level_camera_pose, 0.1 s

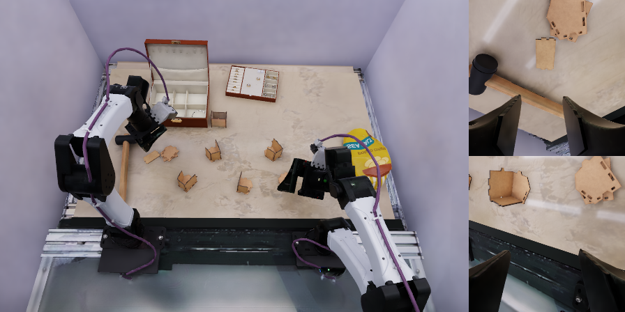R 192 843 332, -49 76 43, 85 53 3, 79. L -290 856 500, 9 99 11, 65 3 -76, 48. Camera 960, 2 88 47, 100 -2 0
R548711333451576543585553503079 L428714375509599511565503424048

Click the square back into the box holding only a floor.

R548711333451576542585553503079 L427725376511599511563502422049
